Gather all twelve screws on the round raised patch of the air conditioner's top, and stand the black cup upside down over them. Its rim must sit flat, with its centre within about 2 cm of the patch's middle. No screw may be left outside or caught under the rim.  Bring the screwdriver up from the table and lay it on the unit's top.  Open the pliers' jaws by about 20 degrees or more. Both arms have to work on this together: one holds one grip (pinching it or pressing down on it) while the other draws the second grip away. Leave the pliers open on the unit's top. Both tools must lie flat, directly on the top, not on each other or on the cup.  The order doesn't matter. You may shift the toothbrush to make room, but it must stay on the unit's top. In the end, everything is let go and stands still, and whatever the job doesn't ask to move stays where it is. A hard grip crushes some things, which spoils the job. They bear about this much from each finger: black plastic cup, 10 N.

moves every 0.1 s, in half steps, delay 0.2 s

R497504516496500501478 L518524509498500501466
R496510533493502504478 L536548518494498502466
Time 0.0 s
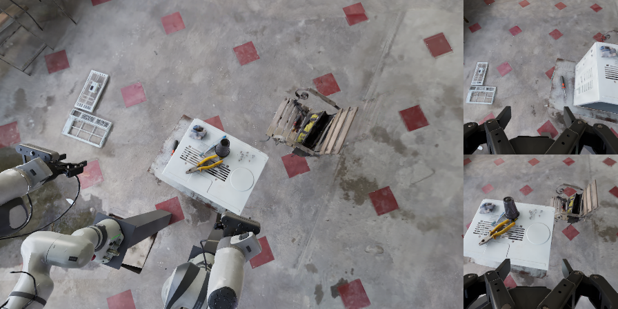C581 R504717225514588546594502467088e442673088 L344719280516588545595498469088e316672132

R493518566485502507481 L563582531491496503468
R492522583480502509492 L575594540491496503478
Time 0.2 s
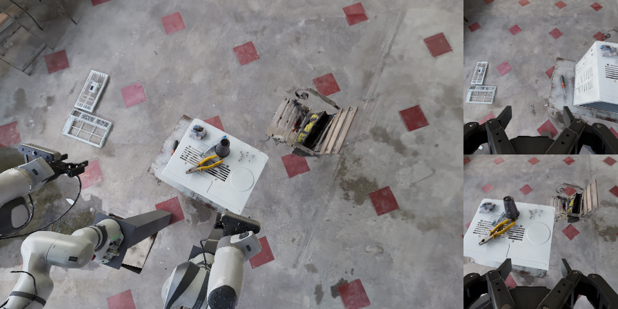C581 R504718227513589544594503466074e444669091 L347724281515589544595498470077e316668135

R489522592479504511500 L580602543491496503487
R492520594479504511500 L577600541491496503500
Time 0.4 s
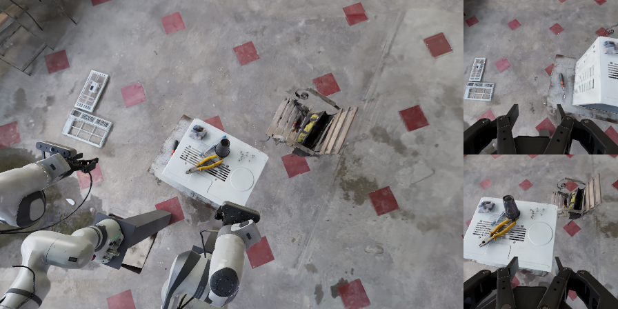C581 R503721235511592537594503465066e449660101 L355734284513591540596499471058e318661143

R490522590479504511500 L577598541489496504500
R488522591479504511500 L580598543488496502500
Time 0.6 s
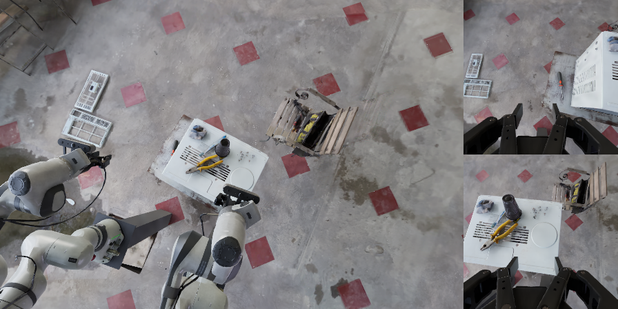C581 R502723243508594532593504464066e452653111 L361742287512592538596499472054e321655152

R489522592479504511500 L580600543488494502500
R490522590479504511500 L577600541491494503500
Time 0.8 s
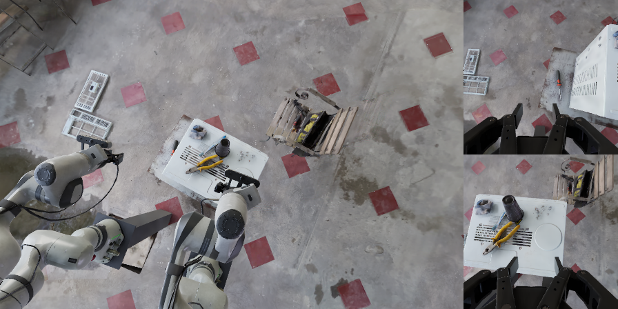C581 R501726252505597524592505462066e457648124 L369753291510594533596499473054e326648166

R489522592479504511500 L571602541491496505500
R489522592479504511500 L567604541491496503500
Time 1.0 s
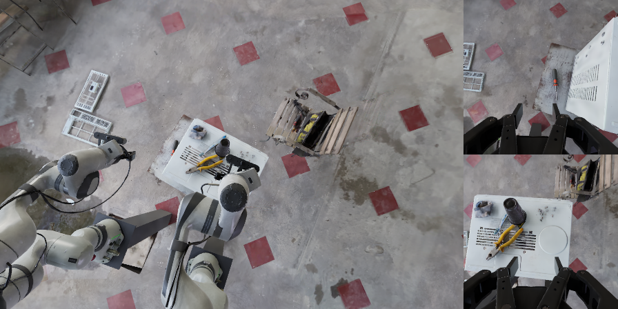C581 R499729263500599515591506460066e462644141 L379766295509595528597499476054e334645185

R491520592477504512500 L561610543492496503500
R491520592477504512500 L559612543492498503500
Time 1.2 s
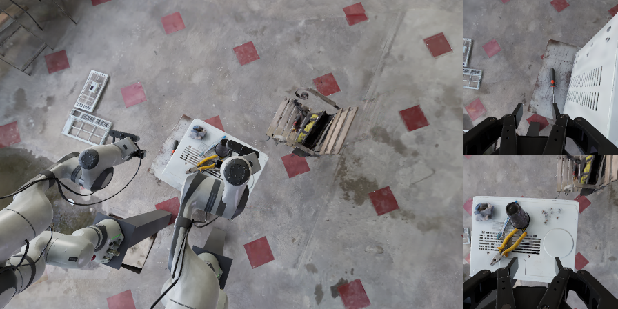C581 R498732273496600507591507458066e466645155 L386778299507597525597499477054e338645201

R491522592479504511500 L553616539495498504500
R489522592479504511500 L550616540494496502500
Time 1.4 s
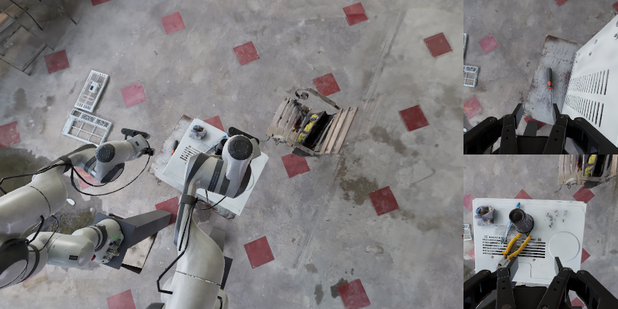C581 R497735282492600499590507456066e470648169 L392790302506597522597499478054e342649217

R488524582480502509500 L544620536497498503500
R490528577482502508500 L539622535496498501500
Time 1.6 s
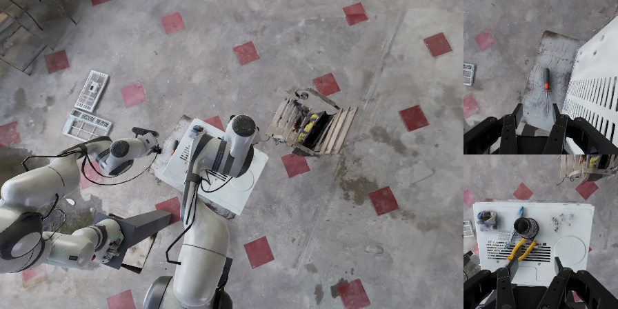C581 R496737289489599494589507455066e472651179 L396799305505598520598499479054e344654228

R489532554485502507500 L529626535
R490534539489502506500 L522626535498500501500
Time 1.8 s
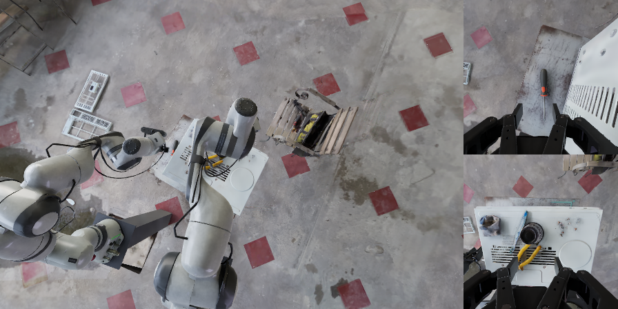C581 R494741299485598485588506453066e476660194 L401815309504598518598500480054e351665241

R491538518493502504500 L513620532
R490542508 L512610530
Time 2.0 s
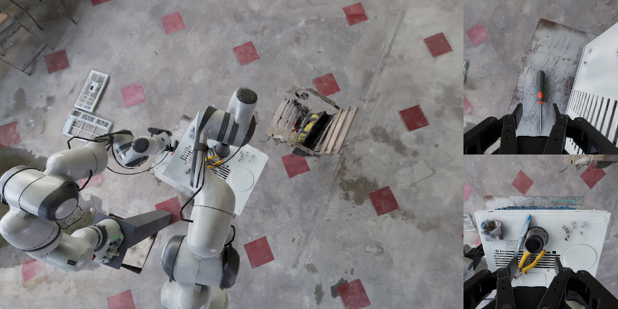C581 R494745303483597481588506453066e477666200 L403829312504599517598500480054e356674249

R491538499 L507578521
R493530498 L504554513
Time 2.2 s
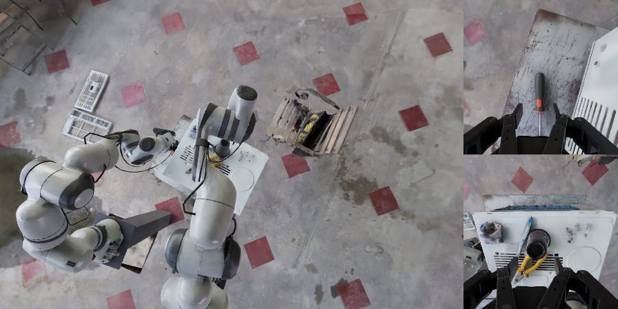C581 R492750304482596480588507452066e478668203 L404840314503599516598500479054e360684254

R495512497 L503518509
R499502498 L502504506
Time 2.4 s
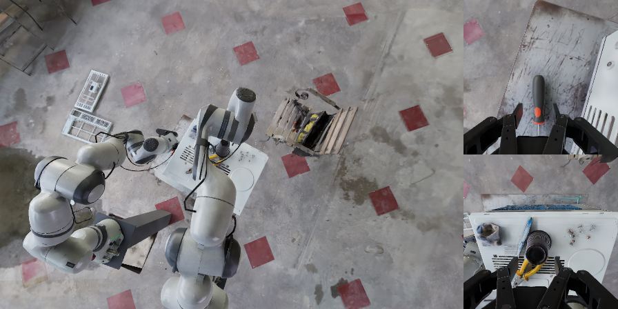C581 R492753304482596480588507452066e478668203 L404847315504599516598500479054e363689257

hold
hold
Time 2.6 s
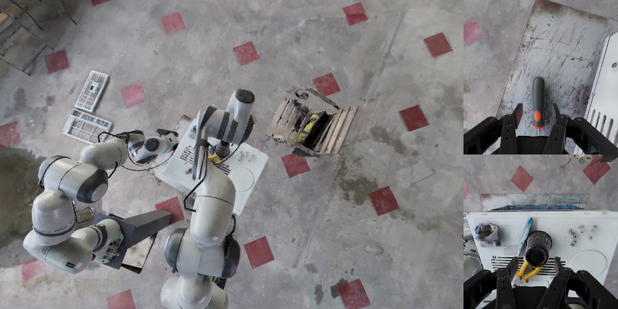C581 R492753304482596480588507452066e478668203 L405847316504599517598500479054e363690257

hold
hold
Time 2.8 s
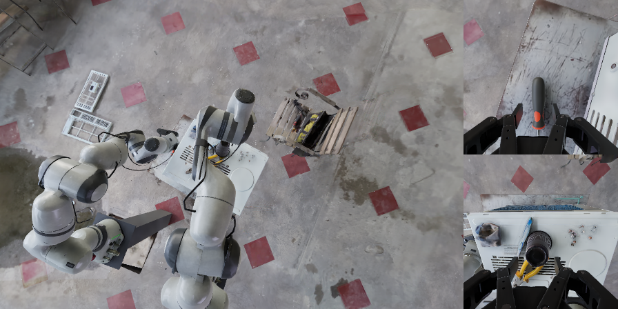C581 R492753304482596480587507452066e478668203 L405847316504599517598500479054e363690257

hold
R499506498 L498504501
R497510497 L498510501
R497512499 L500514500
R497512499498500501500 L502516499
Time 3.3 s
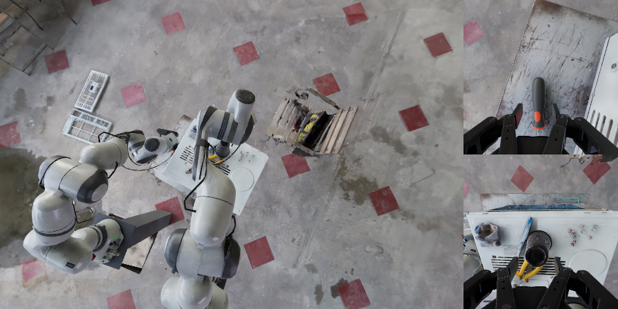C581 R492754303482596480587507452066e478668203 L404848316503599517598500480054e364691257

R497512499 L503514501
R498512501 L501512502
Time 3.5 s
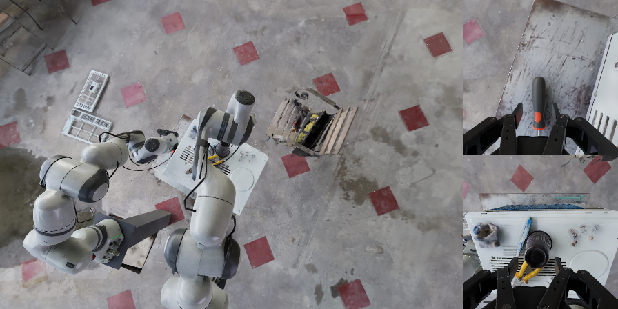C581 R491755303482596480587507452066e478668203 L404849315503599516598500480054e364692257

R496512501 L501512504
R496512499 L501514504
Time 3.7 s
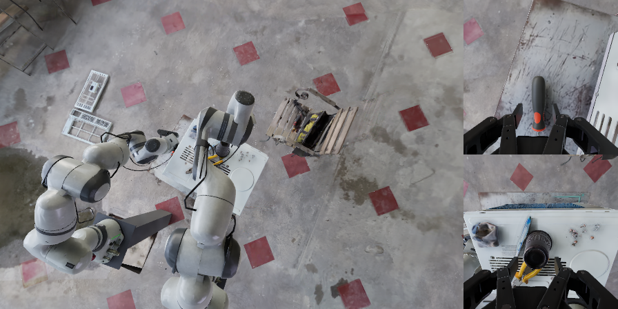C581 R491757303481596479587507452066e478668203 L404850315503599517598500479054e365693258

R497514499 L501514504
R497512499500500500486 L503514503
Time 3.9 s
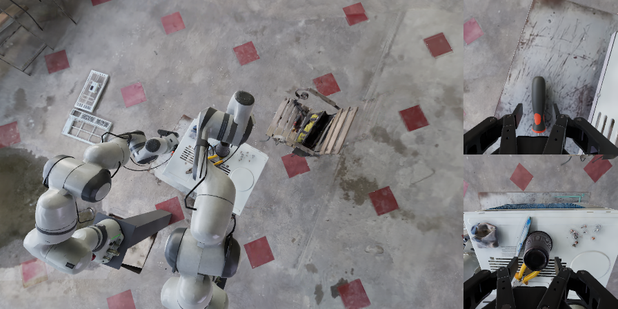C581 R491757303481596479587507452066e478668203 L404851316503599517598500480054e365693258

R497512497500500500486 L503514503
R497512497500500500489 L502512506
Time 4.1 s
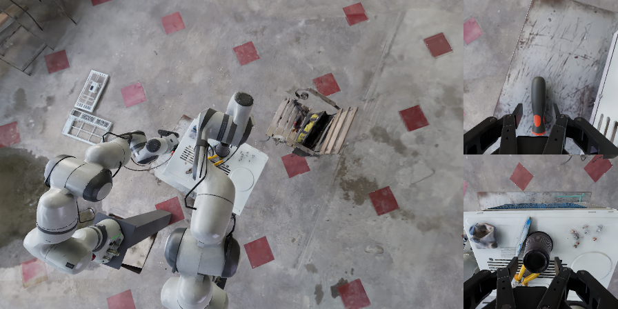C581 R491759302481596479587506452063e477668203 L404853316503599517598500479054e365695258

R497514499 L502514506
R497512499 L502514506
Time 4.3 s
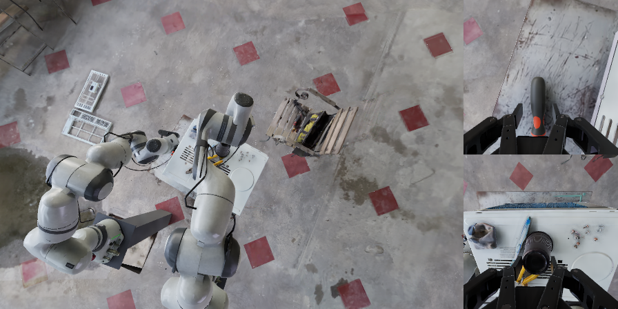C581 R490760302481596479587506452052e477668203 L404854316503599517598500479054e365696259

R497512499 L503514503
R497508499 L503514503
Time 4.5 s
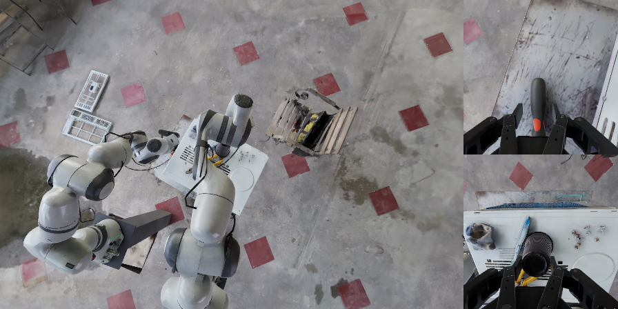C581 R490761302481596479587506452051e477668203 L404855316503599517598500479054e366697259

L501514504
R500500500 L501512504
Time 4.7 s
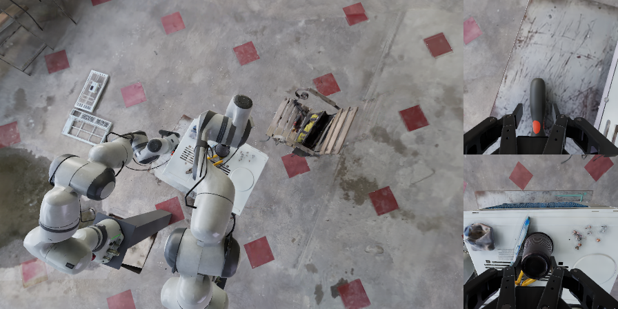C581 R490763302481596479587506452052e477668203 L404856316503599517598500479054e366698259

R500502500 L501508504500498500460
R499504498 L501504504500498500460
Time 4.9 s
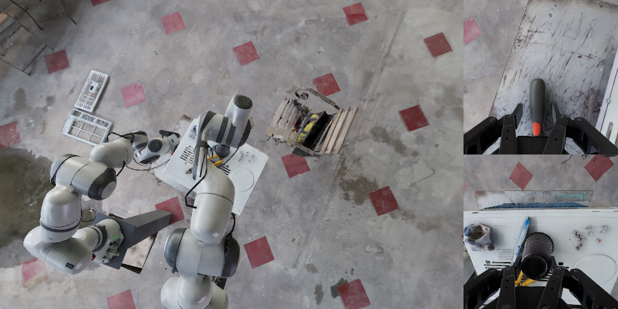C581 R490763302481596479587506452052e477668203 L404858317503599517598500479054e366699260

R498504501 L503502501500500500460
R497506499 L502502499500500500460
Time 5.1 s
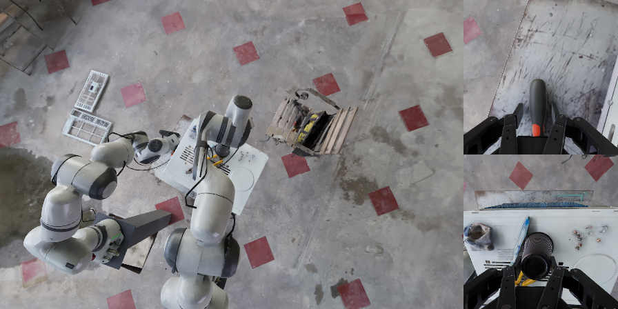C581 R490763302481596479587506452052e477668203 L404858317503599517598500480043e366700260

R497506499 L500502500500500500467
R499508498 L500502500500500500472
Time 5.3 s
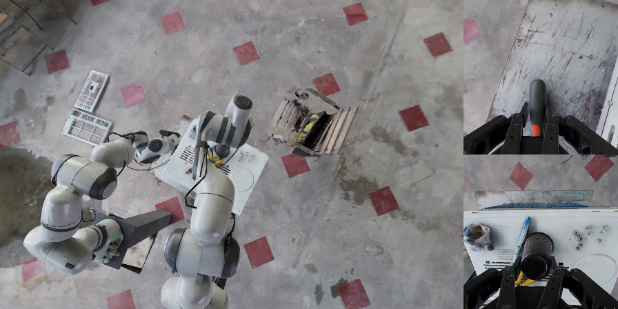C581 R490763302481596479587507452052e477668203 L405858317503599517598500480028e367700260

R499508498 L500502500500500500472
R499508498 L500502500500500500472
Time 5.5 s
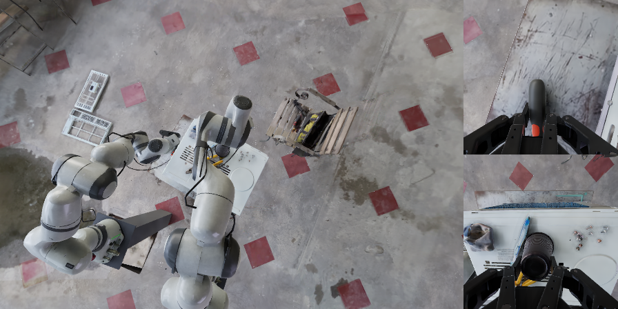C581 R490763302481596479587507452052e477668203 L405858317503599517598500480028e367700260

R500500500 L500500500
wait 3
R503486501 L500476500
R503472503 L500452500
R514466497504494494500 L499408498
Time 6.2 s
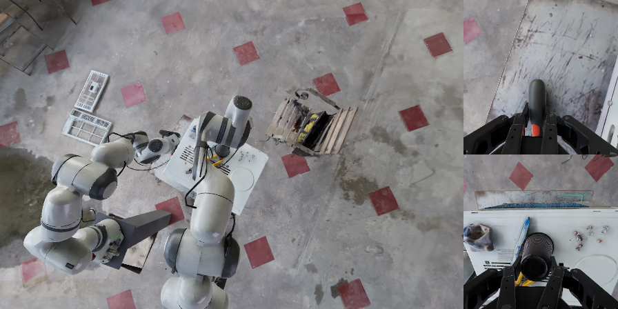C581 R490763302481596479587507452052e477668203 L405858317503599517598500480028e367699259

R523472488508488491500 L497382497
R537492471513478483500 L496374495
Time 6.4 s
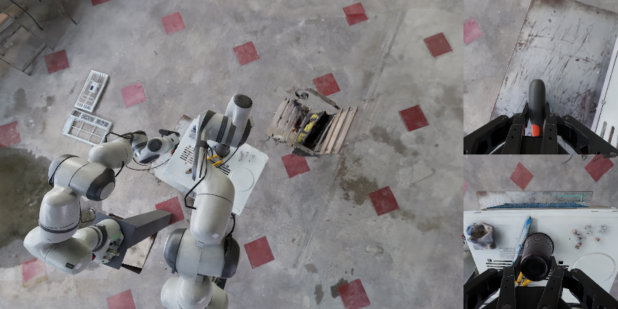C581 R491759302482596480588506453052e477667202 L405850318503598517598500480028e364692257

R545508464516470478500 L496380495
R549516458519468475500 L500384494
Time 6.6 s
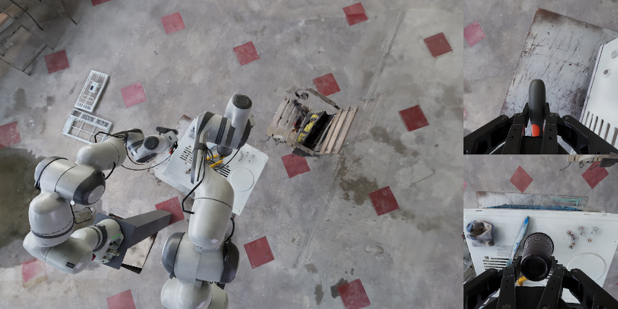C581 R494757300489598483592504461052e476663198 L405836318503598517598500480028e361683254

R548512461519468476500 L500382494
R543508466517472482500 L498392494
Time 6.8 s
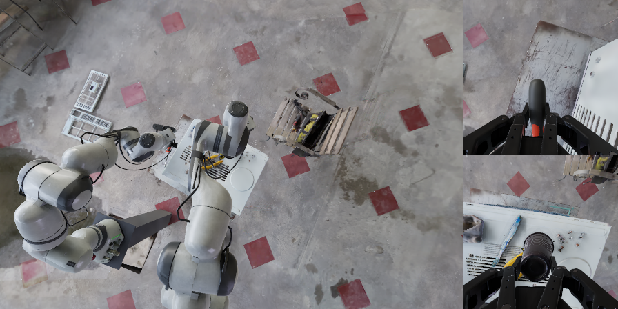C581 R498758297497599487595499469052e475660193 L405828318503598517598500480028e357676250

R537508471513478483500 L496404495
R525506481509484489500 L497436497
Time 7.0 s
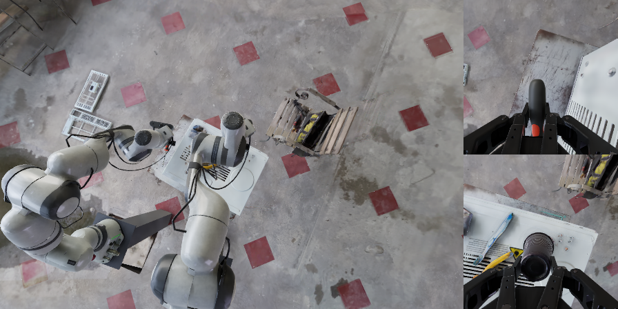C581 R504759292507600495598492482052e473655186 L405813318503598517598500480028e353668244

R518504485508488491500 L497454497
R510500492503494497500 L498480494
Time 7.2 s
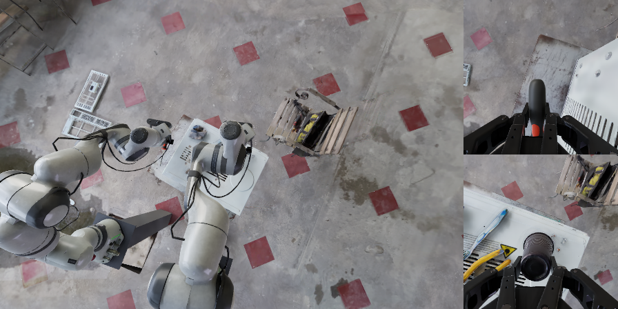C581 R507760290512599499599488488052e472652182 L405805318503598517598500480028e350664240

R506500498 L499492496
L499498496
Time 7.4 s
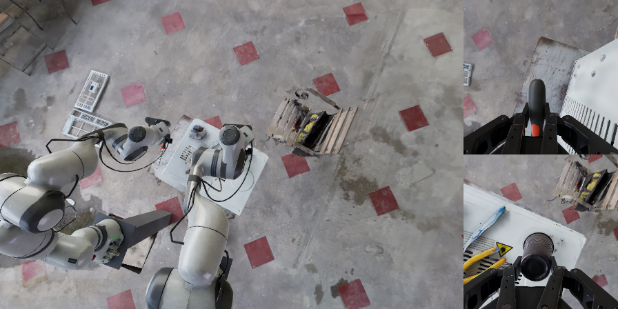C581 R508760289514599501599486491052e472652180 L405803318503599517598500480028e350662239

hold
L499496498
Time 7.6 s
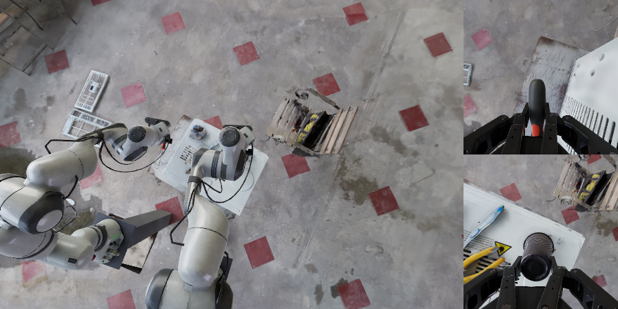C581 R508760289514599501599486491052e472652180 L405803317503599517598500480028e349662239

L499496498
L497496499
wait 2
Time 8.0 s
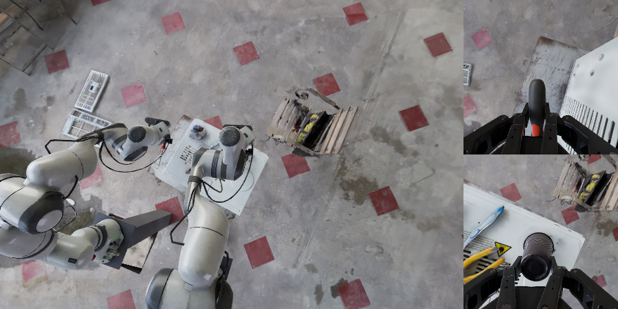C581 R508760289514599501599487491052e472652180 L405803317503599517598500480028e349662239

hold
hold
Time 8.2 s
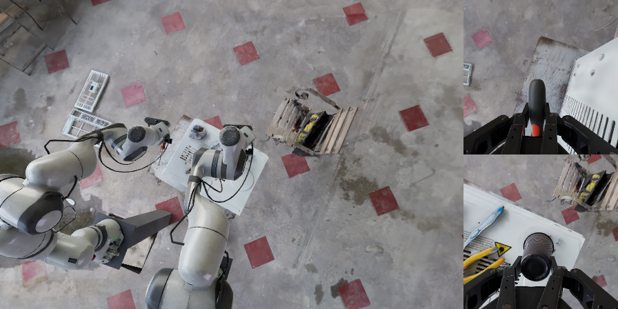C581 R508760289514599501599487491052e472652180 L405803317503599517598500480028e349662238

hold
R499512498 L501490502
R499522498499502498500 L503480501500504500490
R500524500 L503462501499508503490
R503516501 L502454499498508501490
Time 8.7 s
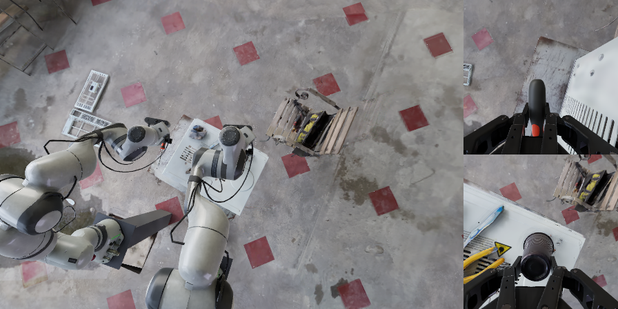C581 R508761289513599501599487490052e472652181 L405802317503599517598500480028e349661238

R518504502497506499500 L502442499498510501490
R532502506497514499500 L502436499498512501490
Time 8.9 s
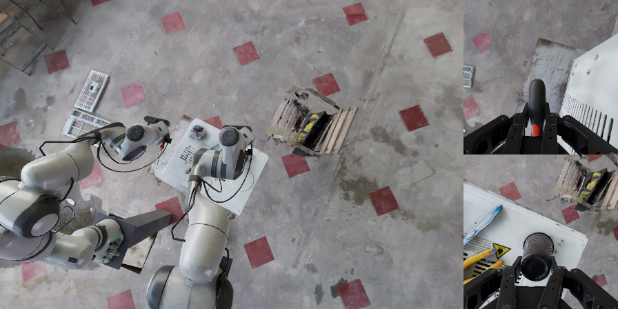C581 R507764289514599500599486490052e472652182 L405798318503599517597501477028e348659236

R539502508497528499500 L502434499497512503490
R536502507499538498500 L506434500497512503490
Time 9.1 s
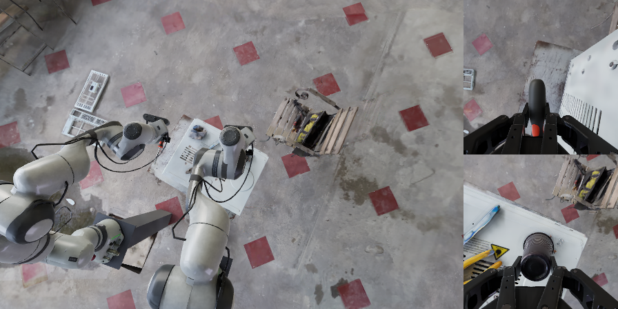C581 R511764290514599499598486485052e473653183 L405790318503599516596502472028e346656232

R528500501501548497500 L508436499496514501490
R524500502503554497500 L508436499498514501490
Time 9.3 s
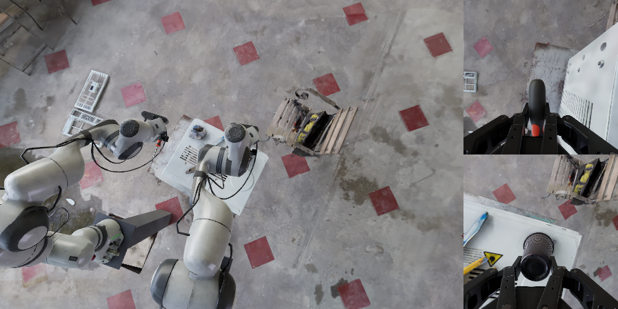C581 R514764290514599496595485472052e474655186 L406783318502599515594503467028e345654228

R522502497505556503500 L513436494498512501490
R521504495506556506500 L522438490498512501490
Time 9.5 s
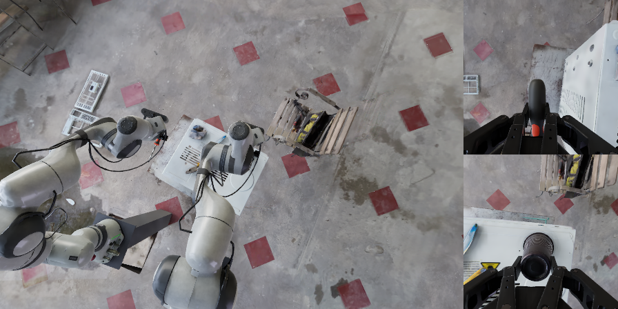C581 R517764290514599495587485453052e475655187 L406776318503599515592503462028e345653225

R526504489506554513500 L537448483498510501490
R524506490505554515500 L544458479498508501490
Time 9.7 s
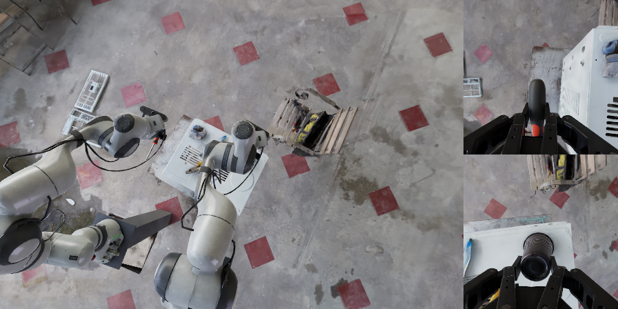C581 R518765290512599494578487439052e475656188 L408771317503599515591503459028e344651222

R521506489506554517500 L556474471498506501490
R521506487503554516500 L559484469498504501490
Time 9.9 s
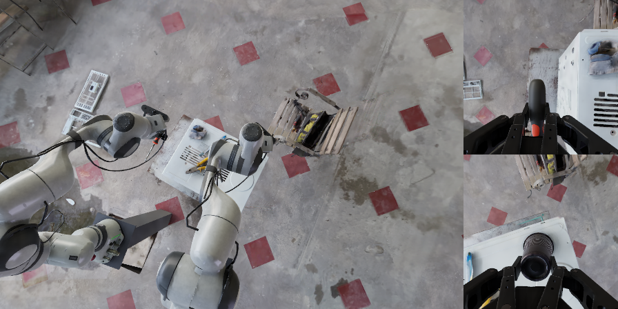C581 R522765289504600495561494421052e477656188 L413765315503599514589504455028e345650220

R511504483501556510500 L558496472
R505502484499556504500 L561504473
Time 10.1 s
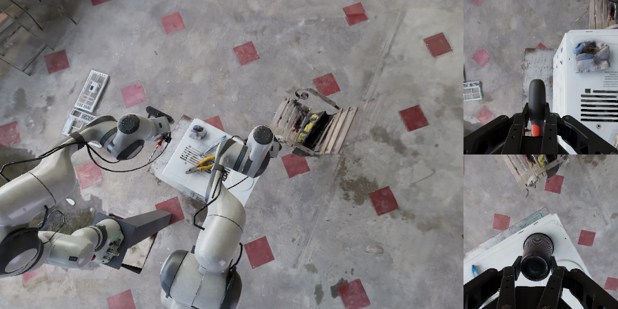C581 R524766287497600497543498410052e479657188 L419762311503599513588504453028e346650219

R497500484498556501500 L559508474
R495498480497556499500 L558508472
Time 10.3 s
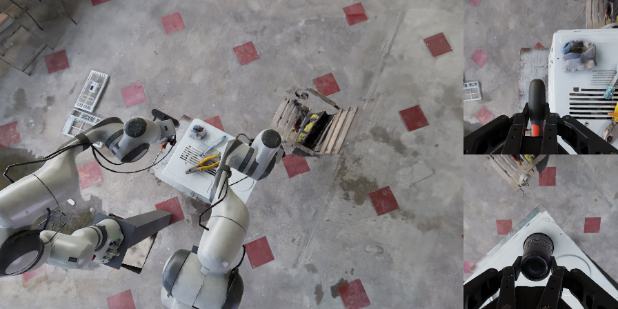C581 R525766286494600497523498403052e479656187 L425763308503599513588504453028e348651220

R496498476497556497500 L549508477
R494500475497558497500 L546512480
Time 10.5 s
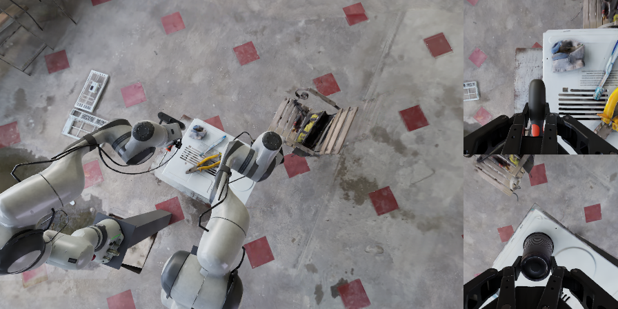C581 R525766284493600497502497400052e478656186 L430763305503599513588504453028e349652220

R487498467497556497500 L535516486
R484498459497552497500 L529518486
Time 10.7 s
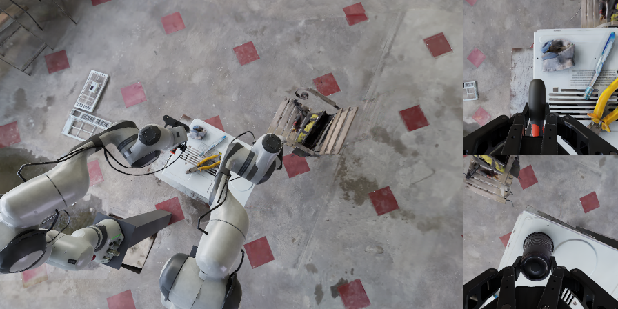C581 R524766283493600497486496401052e478655185 L434764303503599513588504453028e350652221

R475496445499540496500 L520524491
R468496437499528498500 L515530495
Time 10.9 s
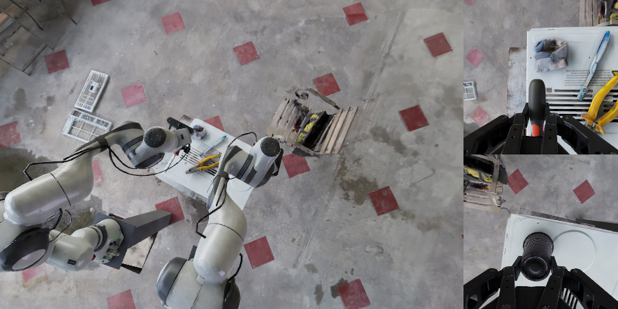C581 R522766278493600497461495408052e476652181 L438766301502599513588504453028e352653223

R464496432501516497500 L508534499
R465496434501506497500 L503534501
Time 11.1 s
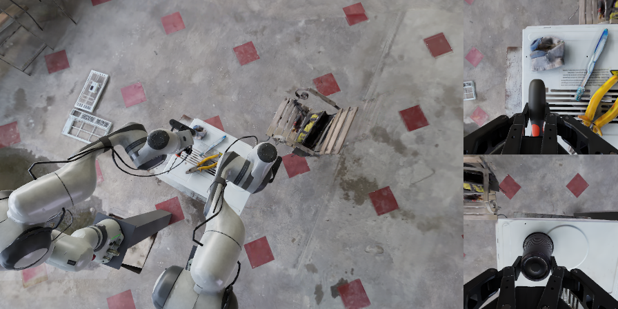C581 R519766272493600497452494413052e474650175 L439769300502599513588504453028e353654224

R468498443 L501526502
R473498450 L502520499
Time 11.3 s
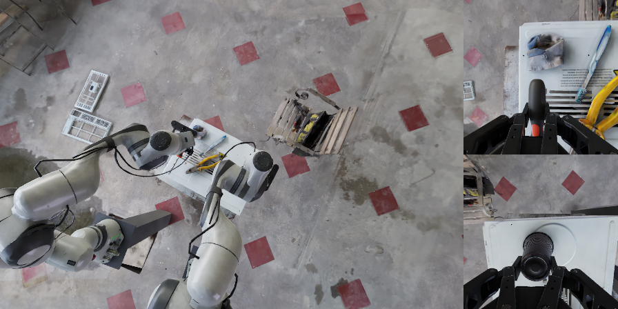C581 R515765266494600498450495414052e473647168 L439772300502599513588504453028e354655225

R483498463 L503514501
R485500469 L503512501
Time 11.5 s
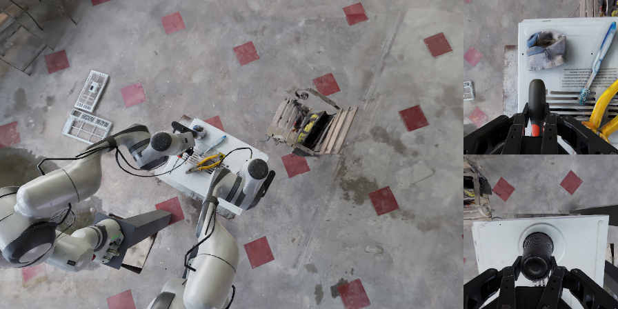C581 R512765261494600498450495414052e472646163 L439775300503599513588504453028e354656226

R494500489 L503512501
R501502504 L503512501
